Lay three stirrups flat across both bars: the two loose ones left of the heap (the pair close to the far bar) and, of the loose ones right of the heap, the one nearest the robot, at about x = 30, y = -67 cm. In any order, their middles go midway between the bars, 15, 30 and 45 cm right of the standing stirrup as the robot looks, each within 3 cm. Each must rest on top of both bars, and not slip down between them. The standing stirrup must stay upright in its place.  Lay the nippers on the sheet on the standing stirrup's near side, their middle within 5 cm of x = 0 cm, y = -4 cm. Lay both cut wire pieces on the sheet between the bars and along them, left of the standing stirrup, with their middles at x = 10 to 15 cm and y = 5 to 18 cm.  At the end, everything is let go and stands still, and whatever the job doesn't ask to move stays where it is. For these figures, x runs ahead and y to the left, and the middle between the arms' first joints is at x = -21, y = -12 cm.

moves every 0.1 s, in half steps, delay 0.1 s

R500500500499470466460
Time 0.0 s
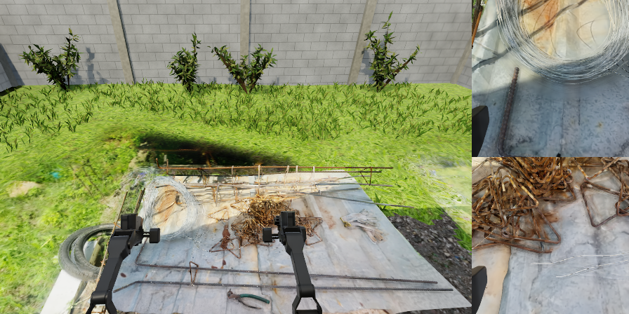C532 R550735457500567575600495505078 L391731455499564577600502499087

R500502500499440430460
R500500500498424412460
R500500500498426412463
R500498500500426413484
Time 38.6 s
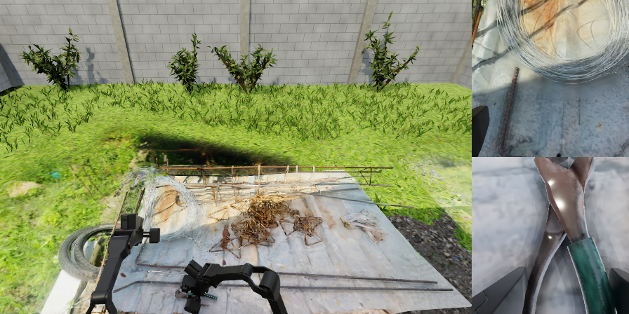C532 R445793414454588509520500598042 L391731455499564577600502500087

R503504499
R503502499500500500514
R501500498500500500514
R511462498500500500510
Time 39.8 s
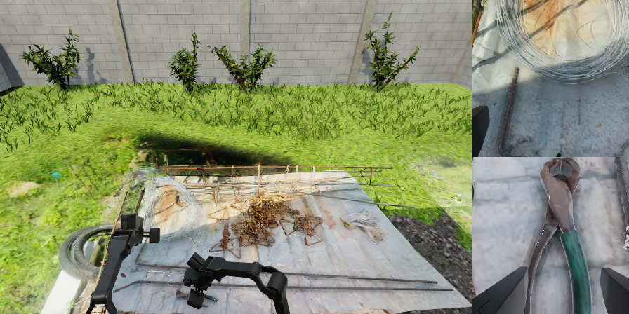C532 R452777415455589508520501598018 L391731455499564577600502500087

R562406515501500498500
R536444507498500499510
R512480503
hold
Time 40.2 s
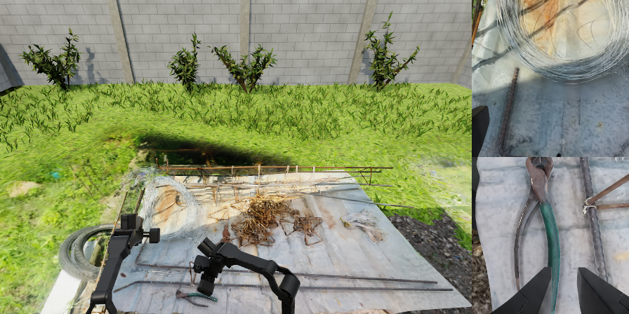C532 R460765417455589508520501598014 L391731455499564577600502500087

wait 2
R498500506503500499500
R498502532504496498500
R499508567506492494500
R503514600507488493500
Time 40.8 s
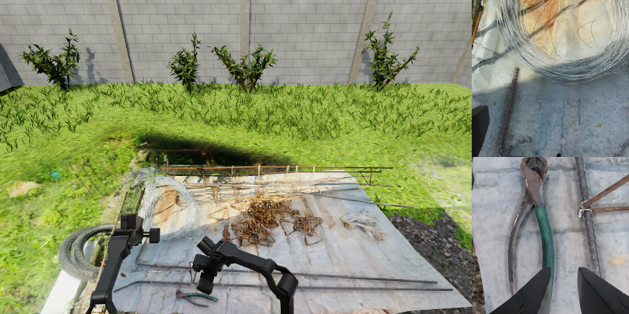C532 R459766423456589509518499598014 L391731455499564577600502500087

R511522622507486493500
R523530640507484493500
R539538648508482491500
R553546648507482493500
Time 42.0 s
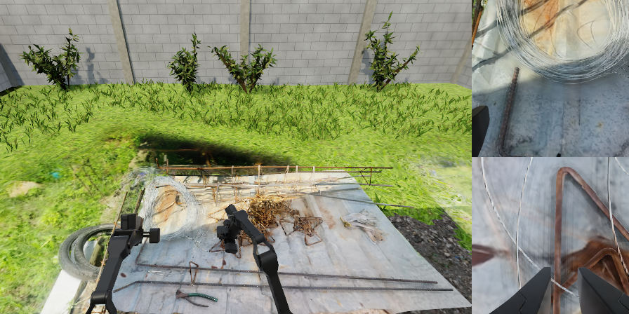C532 R481786479461592506493490599014 L391731455499564577600502500087

hold
hold
R488526504
R466578508
R461594508
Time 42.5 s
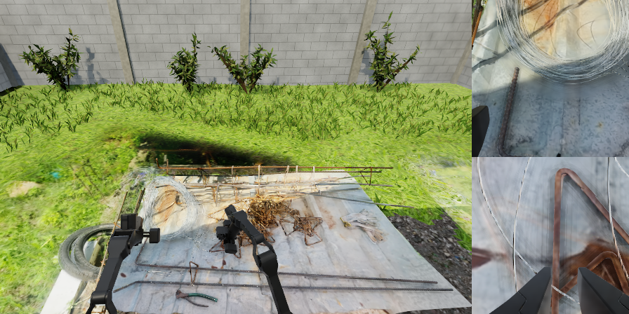C532 R478792480461592507493490599014 L391731455499564577600502500087

R477558502
R495510504
R501496503
R502498501
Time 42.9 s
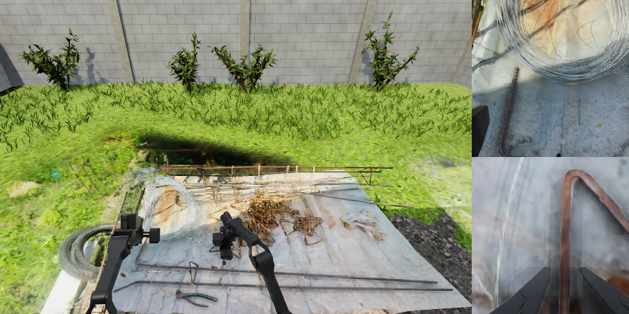C532 R475799480461592506492490599014 L391731455499564577600501500087

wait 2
R498504499
R496506499
R496506502
R496508502
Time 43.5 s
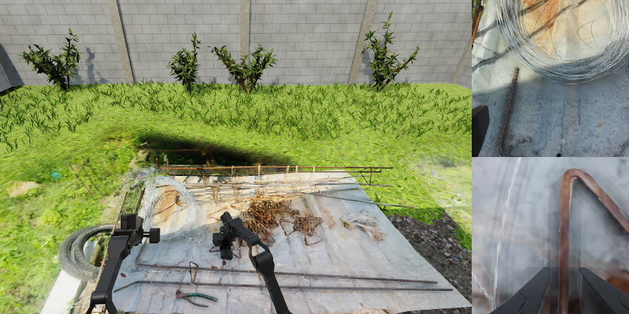C532 R475800480461592506492490599014 L391731455499564577600501500087

R497508501
R500500500
R500500500
hold
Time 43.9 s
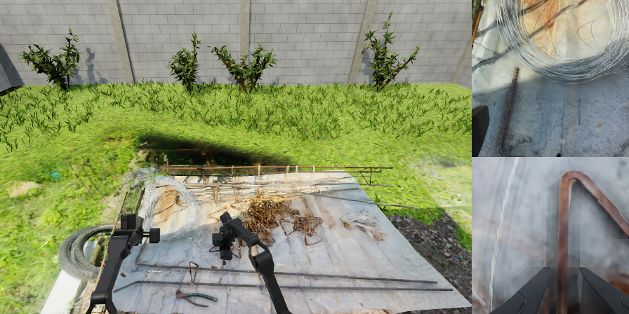C532 R474800481461592506492490599015 L391731455499564577600501500087

hold
hold
R500502500500500500484
R500502500500500500484
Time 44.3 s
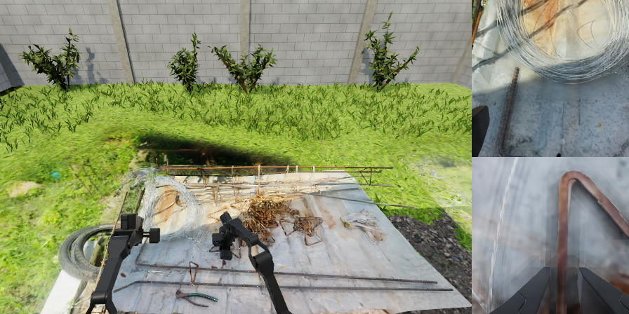C532 R474801481461592506492490599004 L391731455499564577600501500087

hold
hold
hold
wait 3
R504470483500496500497
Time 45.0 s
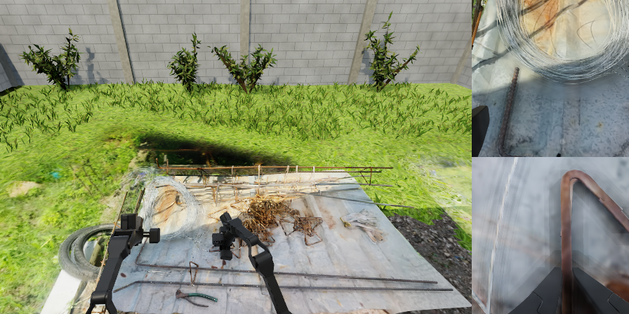C532 R474801481461592506492490599003 L391731455499564577600501500087

R508438467502494501497
R511426450503488499497
R515432441503482499497
R517438434500478500497
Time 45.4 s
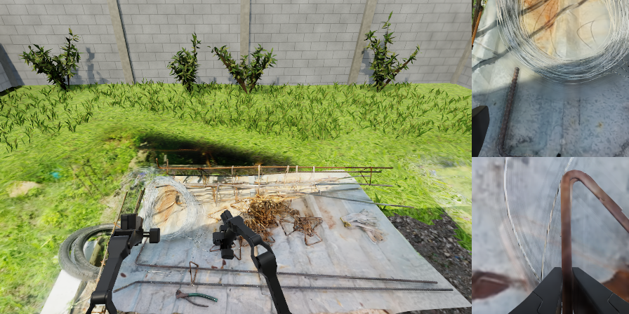C532 R476789471461592504485490598003 L391731455499564577600501500087

R517438434500478500497
R510460463502488501497
R505484489
hold
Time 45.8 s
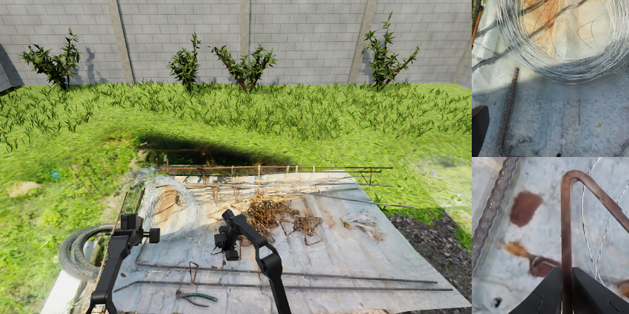C532 R478781463461592500475490596003 L391731455499564577600501500087

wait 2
R501498496500496500497
R503500485501486498497
R505506470502474497497
R508510452502462494497
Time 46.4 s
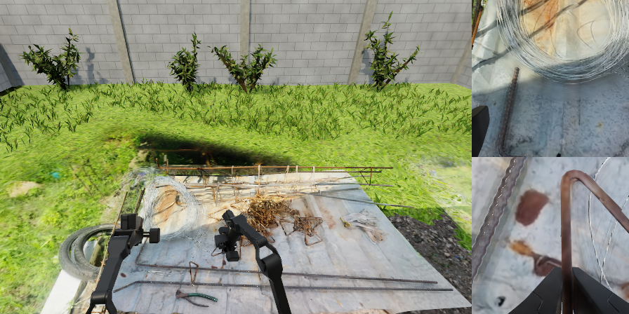C532 R479782460462592497467490594003 L391731455499564577600501500087

R511512440502454494497
R515512433501446496497
R517512430501442496497
R519512428501442498497
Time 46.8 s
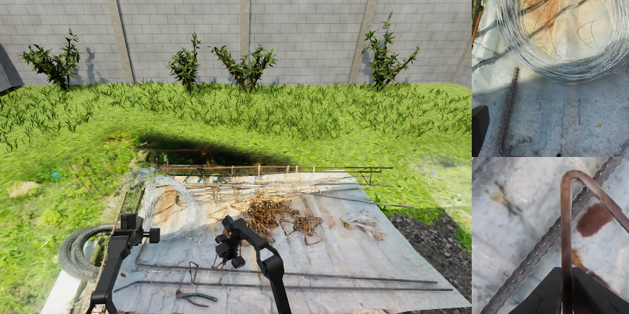C532 R482784447468593484436491576003 L391731455499564577600501500087

R519510431500444500497
R519508436499450502497
R516506446498458503497
R513504458499468502497
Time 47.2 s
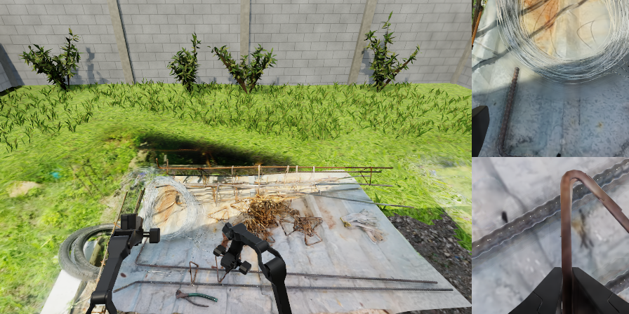C532 R486785433474593473414490550003 L391731455499564577600501500087

R507502476499480502497
R504500491499492502497
R501498498
hold
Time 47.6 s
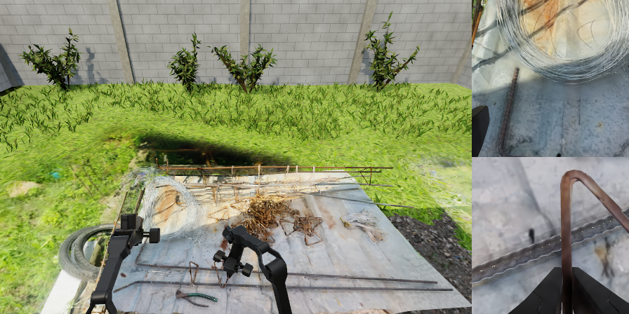C532 R487785430475592470410489542003 L391731455499564577600501500087

hold
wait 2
R500518500
R500552500
R499560502
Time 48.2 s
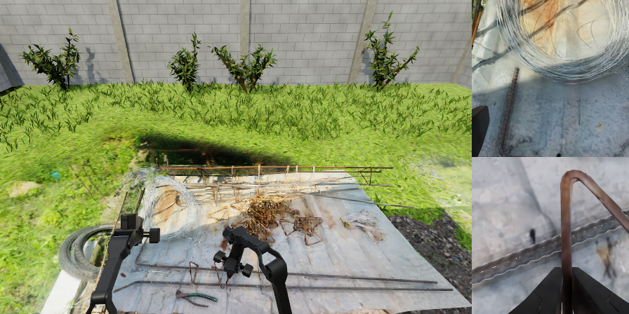C532 R487789430475592470410489542003 L391731455499564577600501500087

R500536500
R499508502
hold
hold
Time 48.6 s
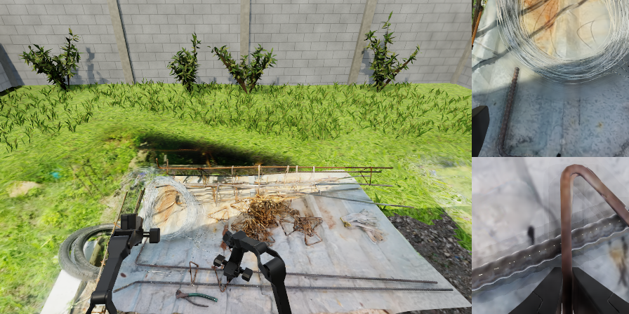C532 R487794430474592470410488542003 L391731455499564577600501500087

hold
R502500501500500500514
R502498501500500500513
R505454503500506500511
R509412508500514500500
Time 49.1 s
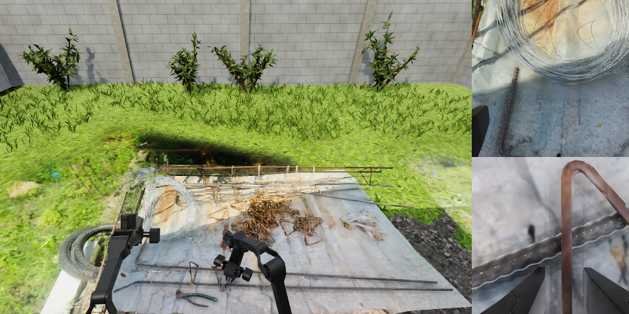C532 R487792430474592470410489543013 L391731455499564577600501500087

R513390513499520502500
R514392514499522502500
R509434508499514502500
R503476502
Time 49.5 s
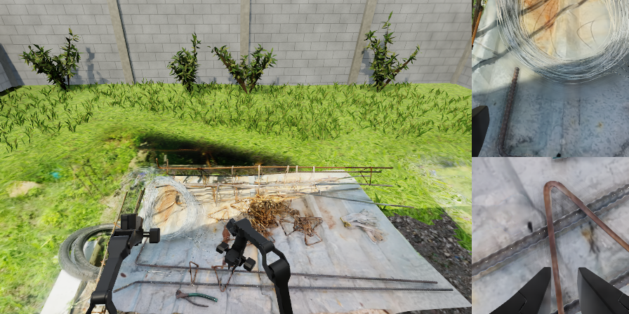C532 R490772433471592473417489555014 L391731455499564577600501500087

hold
hold
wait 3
R499502504499506497500
R499506512501512496500
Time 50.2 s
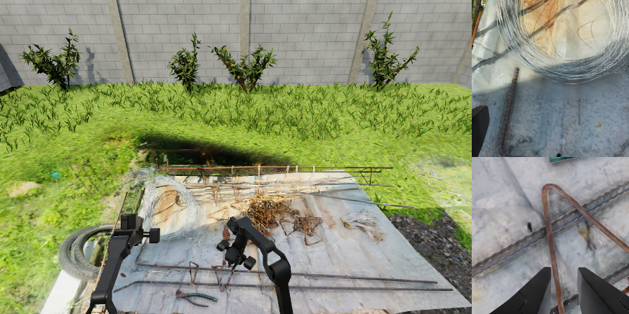C532 R489772433470592473417489555014 L391731455499564577600501500087

R501508517501520496500
R500510522501526496500
R500512526499530494500
R501514532499536494500
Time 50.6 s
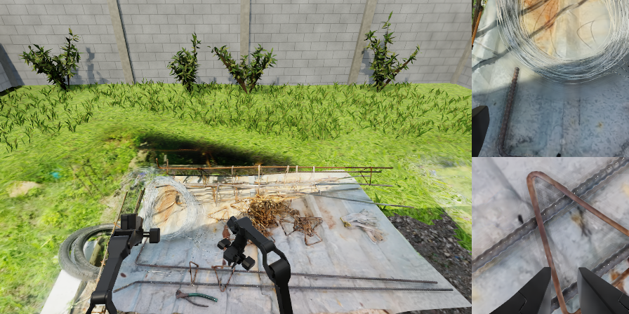C532 R489774437470593479427492568014 L391731455499564577600501500087

R503514535499540494500
R502514537499544494500
R502518540499548494500
R503518543501552496500
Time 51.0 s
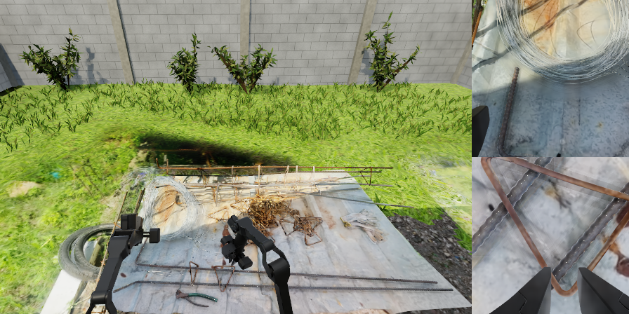C532 R489778445469594487450496587014 L391731455499564577600501500087

R502518544501554496500
R504516545499554497500
R504514545500556500500
R505514547499556502500
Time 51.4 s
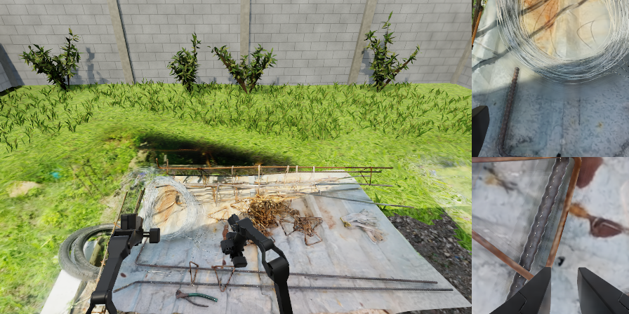C532 R490781455469595499485496599014 L391731455499564577600501500087

R506514545498556503500
R505512544499554504500
R505512544501554506500
R507510540500552507500
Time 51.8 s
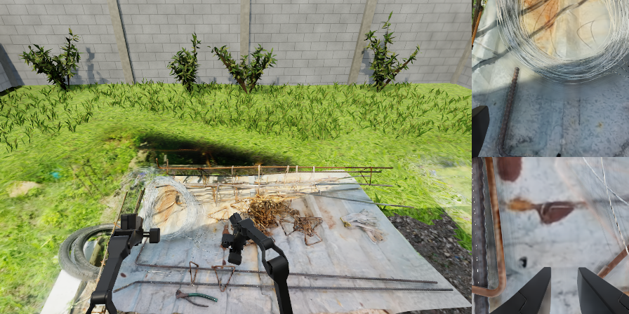C532 R491784464470595510524497597014 L391731455499564577600501500087

R506510538500548507500
R506508535500544507500
R505506532500540507500
R506506528500536507500
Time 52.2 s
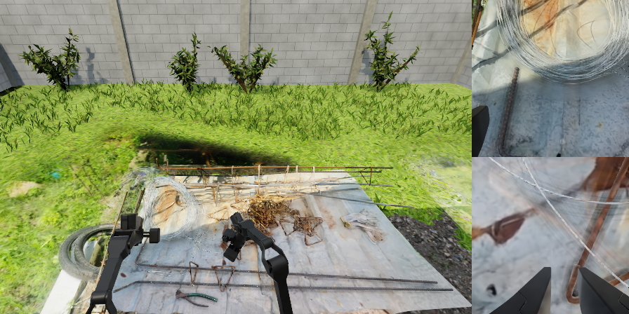C532 R493786472470593520552498585014 L391731455499564577600501500087

R506504523500530507500
R505506518499524504500
R503504514499518504500
R502500511501510503500
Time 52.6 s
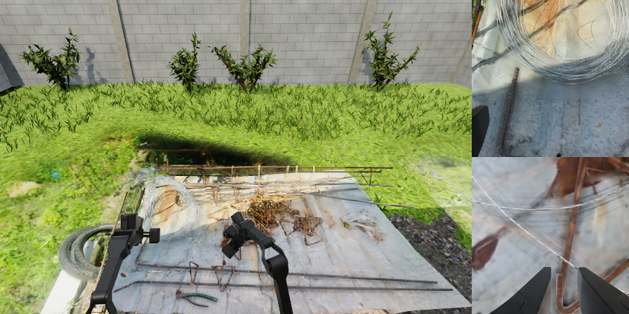C532 R494787476471592525567501574014 L391731455499564577600501500087

R502500504
R500500500
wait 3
R494520508500504500500
R481558521500508500500
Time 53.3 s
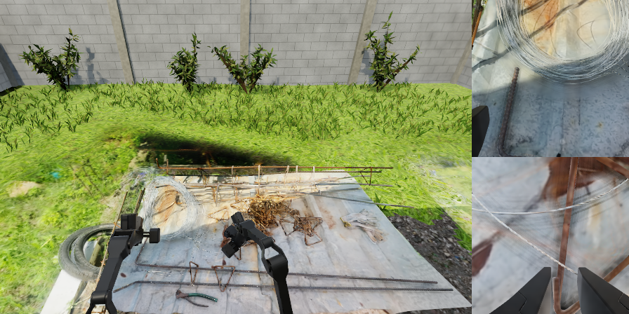C532 R494788476471592526568501573014 L391731455499564577600501500087

R480574523500510500500
R491544511
R499510502
hold
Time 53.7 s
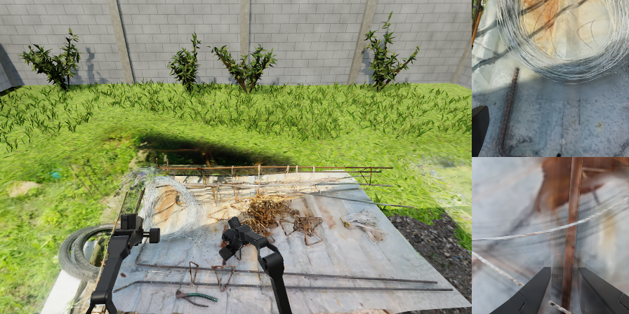C532 R491798479473592527572501570014 L391731455499564577600501500087

hold
hold
R500500500500500500485
R500500500500498500485
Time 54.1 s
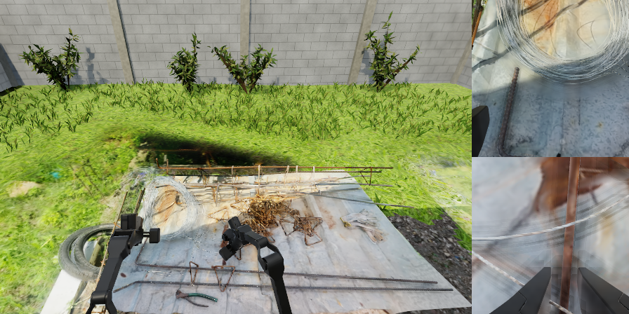C532 R491798479473592527571501570001 L391731455499564577600501500087

hold
hold
hold
hold
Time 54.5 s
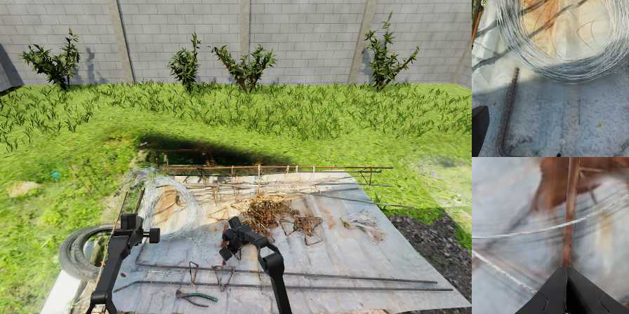C532 R492798479473592527571500570000 L391731455499564577600501500087

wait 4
R501502503500508500516
R501506506499514502516
R498506506499512502514
R498510503
R498510503
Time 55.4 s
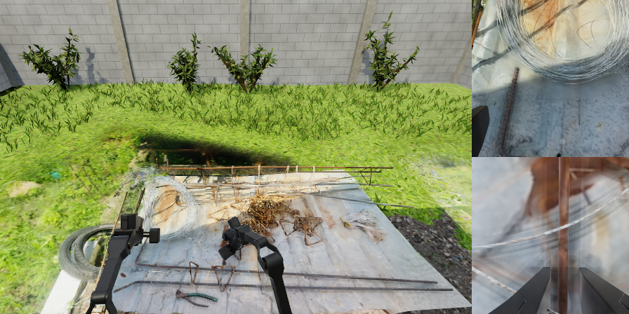C532 R492799480474592528576501565015 L391731455499564577600501500087

R499508504
R500500500
R500500500
hold
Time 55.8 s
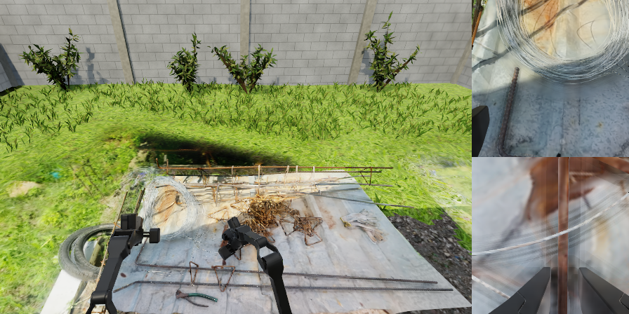C532 R491799480474592529576501565015 L391731455499564577600501500087

hold
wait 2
R499504502
R498506503
R498510503
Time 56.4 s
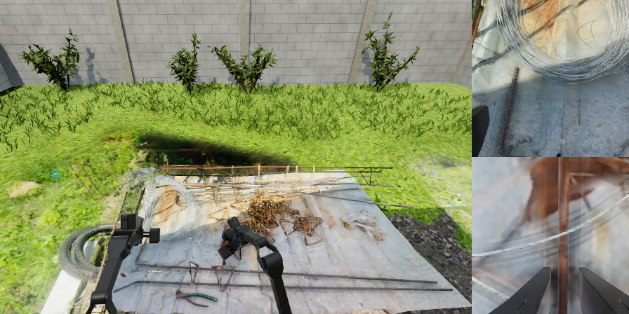C532 R491799481474592529576501565015 L391731455499564577600501500087

R500500500
R500500500
R502502501
hold
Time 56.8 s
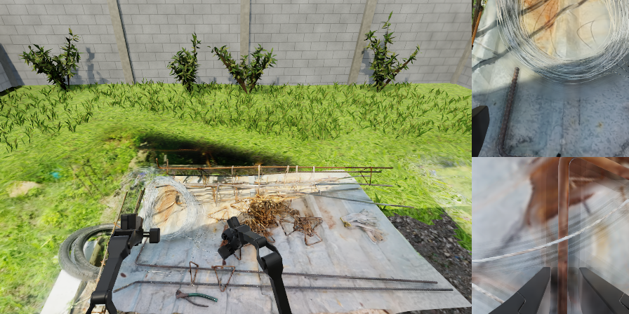C532 R491799481474592529576501566015 L391731455499564577600501500087

hold
R501502498500500500484
R501502498500500500484
R501504498
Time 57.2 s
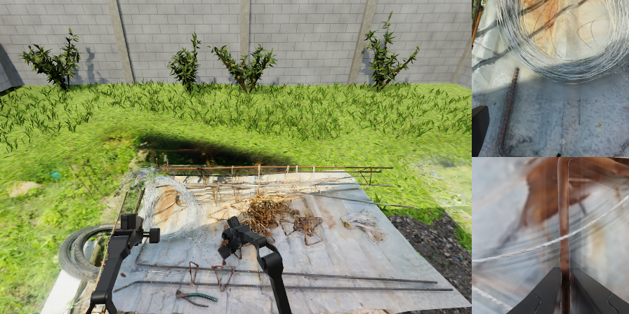C532 R491799481474592530576500565003 L391731455499564577600501500087

hold
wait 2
R497492483
R492482466
R505448456500502500496
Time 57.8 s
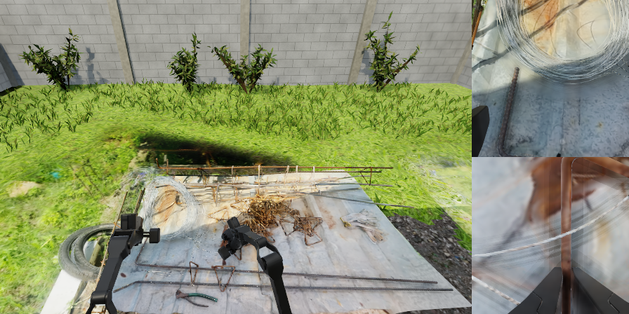C532 R490798478474593528575501566003 L391731455499564577600501500087

R520412456501506498496
R541408445499516494496
R553424434497526491496
R535458458497518493496
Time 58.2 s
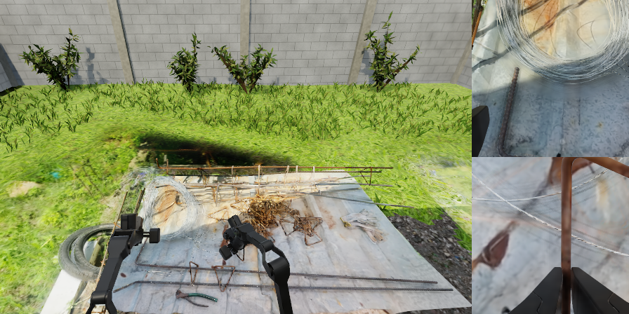C532 R497783467481594528581499558003 L391731455499564577600501500087

R510482488501506498496
R497494501
R499494502
R499494502
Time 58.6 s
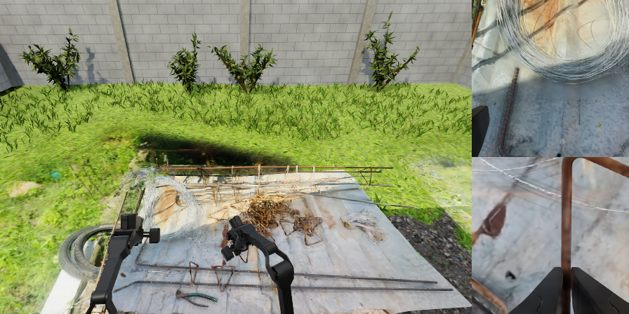C532 R499781465483594529583498555003 L391731455499564577600501500087

R499494502
R499496502
hold
hold
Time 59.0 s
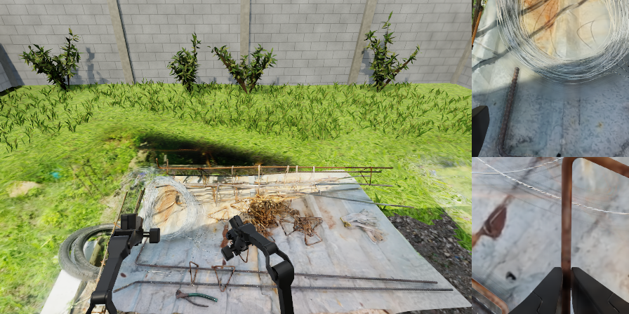C532 R499781465483594529583498555003 L391731455499564577600501500087

hold
R504500486498504499496
R515508448493514493496
R533516407487528487496
R550524377486536481496
R559526374492538480496
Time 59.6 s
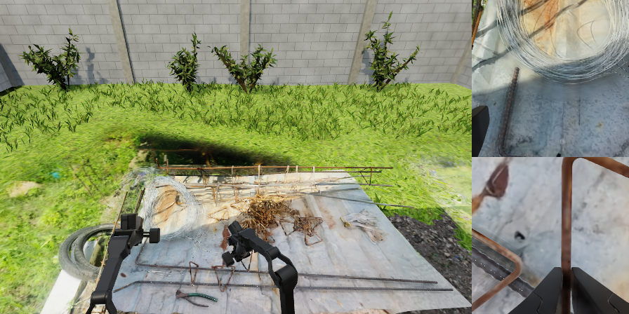C532 R505783449495597525591494542003 L391731455499564577600501500087

R559524393495532482496
R541514431499520487497
R519506472499508494496
R504502493
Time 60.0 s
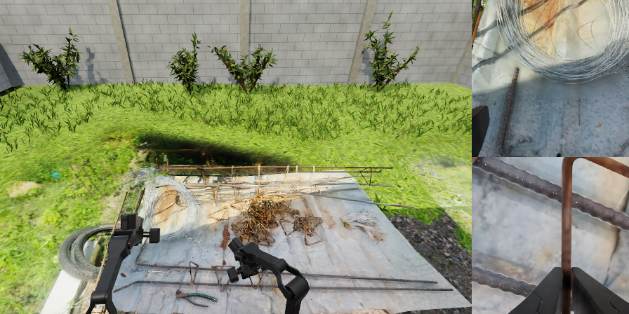C532 R513785434508597524595485528003 L391731455499564577600501500087

hold
hold
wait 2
R498516499
R499546502
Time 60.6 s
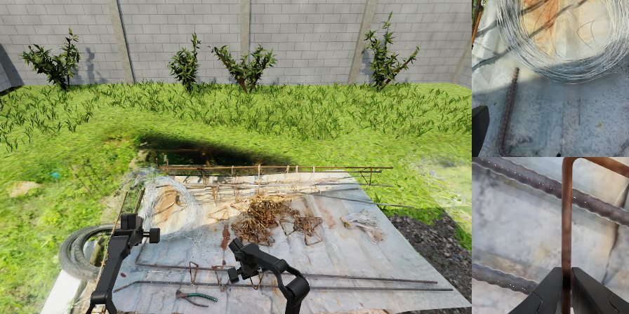C532 R514787434507597523595486528003 L391731455499564577600501500087

R500554500
R501532498
R501510498
hold
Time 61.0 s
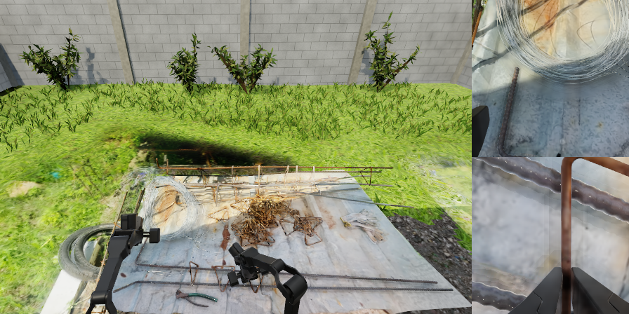C532 R513792434507597524595486528003 L391731455499564577600501500087

hold
hold
R501500498498500499514
R501500498498500499513
R501454496502506504511
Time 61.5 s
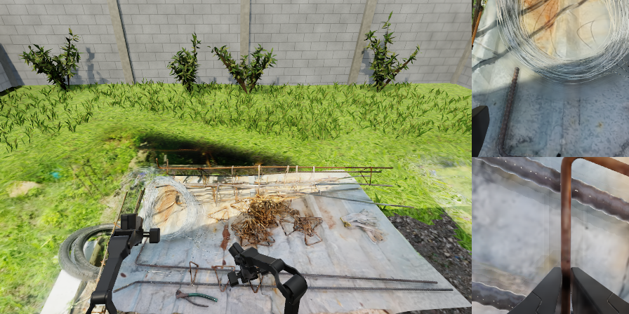C532 R514792434507597523595486528017 L391731455499564577600501500087

R497410493506510509495
R496388488508514513500
R497390483508516513500
R498432492506510509500
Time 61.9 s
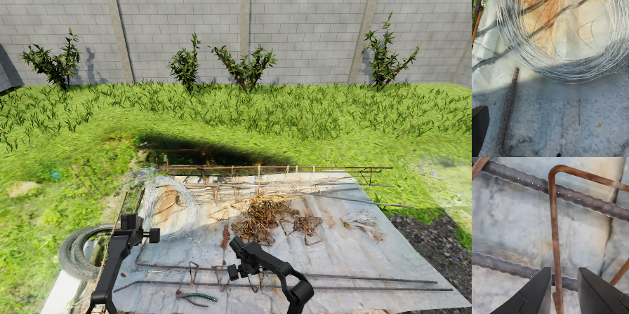C532 R513774432503596527598491519014 L391731455499564577600501500087

R499476497
hold
hold
hold
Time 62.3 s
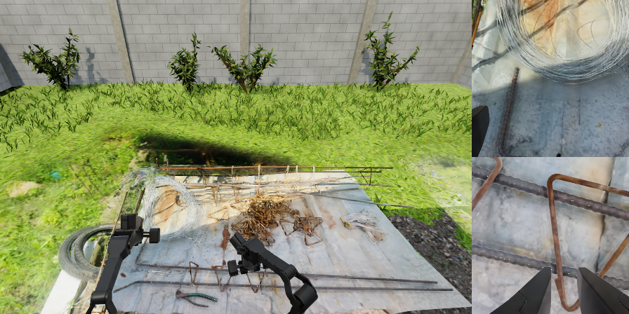C532 R513771432502596528598492518014 L391731455499564577600501500087

hold
R503498509
R510498533500504500500
R520494568502506501500
R537494601503510502500
R560498626503512502500
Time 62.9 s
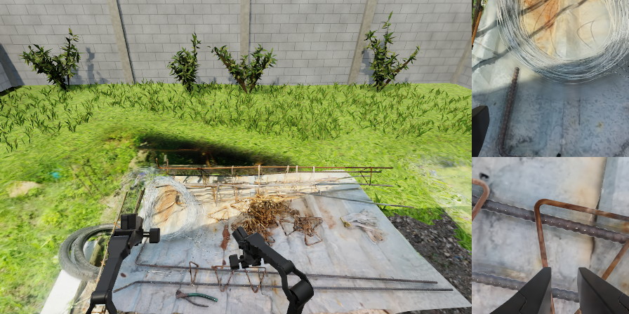C532 R517770444503596529599493513014 L391731455499564577600501500087

R589502645504514501500
R621508654504514501500
R650516650507514500500
R679524635508514498500
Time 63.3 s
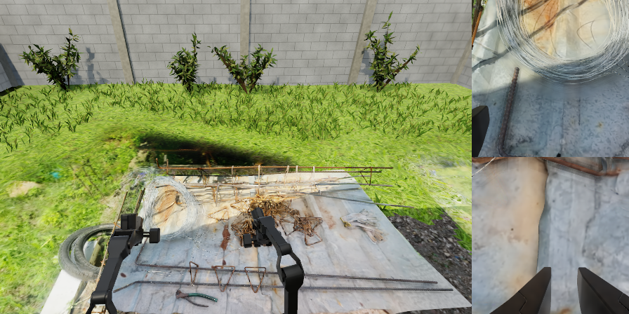C532 R544773477505594532600494501014 L391731455499564577600501500087

R697530616508514496500
R703534588508514496500
R696536560506512494500
R672532537506510494500
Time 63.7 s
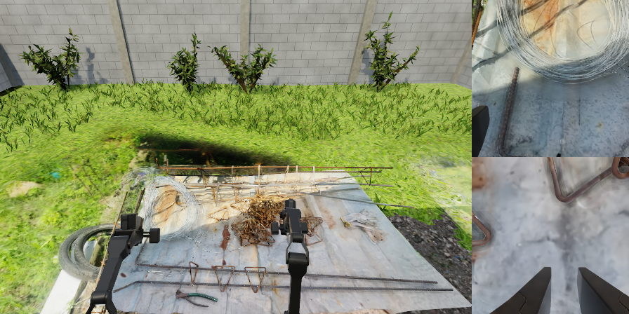C532 R584780493511593536599491492014 L391731455499564577600501500087

R631524519505508496500
R579516507
R529506503
R504502501
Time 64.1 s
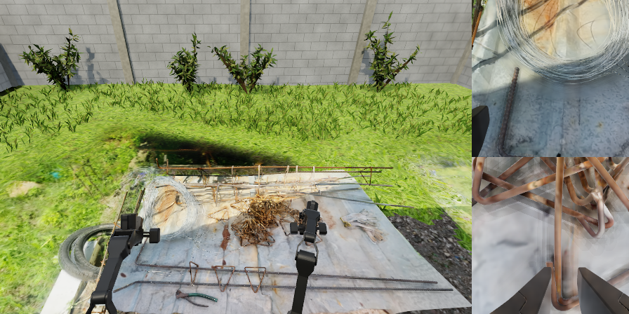C532 R598783495513592537599491488014 L391731455499564577600501500087

hold
hold
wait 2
R504524512
R510572533
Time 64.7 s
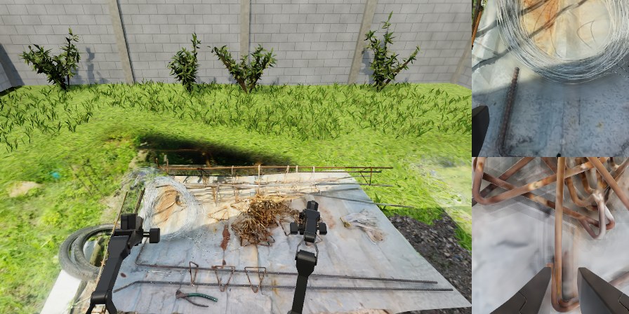C532 R598784495513592537599491489014 L391731455499564577600501500087

R511586538500502500500
R506552520
R503508507
hold
